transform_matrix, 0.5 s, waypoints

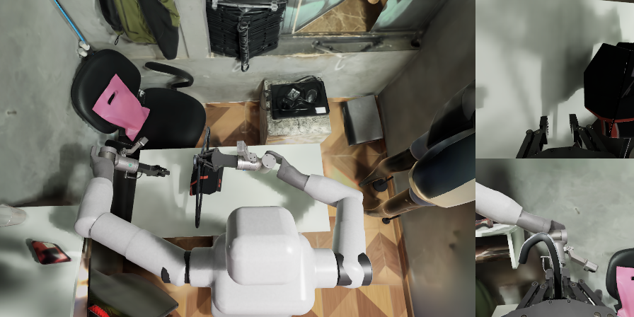R 371 212 301, 1 97 24, 100 0 -3, 11. L 376 398 87, 0 -69 -72, 5 -72 69, 30. Camera 15 54 1277, 34 2 -94, 1 -100 -2
right matrix: 0.027 1.000 0.008 0.371 -0.241 -0.001 0.971 0.212 0.970 -0.028 0.241 0.301; gripper: 0.011
left matrix: 0.999 0.050 -0.004 0.376 0.033 -0.721 -0.692 0.398 -0.038 0.691 -0.722 0.087; gripper: 0.030

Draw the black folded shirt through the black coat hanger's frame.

right matrix: 0.029 1.000 0.009 0.373 -0.242 -0.002 0.970 0.212 0.970 -0.031 0.241 0.321; gripper: 0.000
left matrix: 0.999 0.048 -0.008 0.374 0.030 -0.727 -0.686 0.400 -0.039 0.685 -0.728 0.086
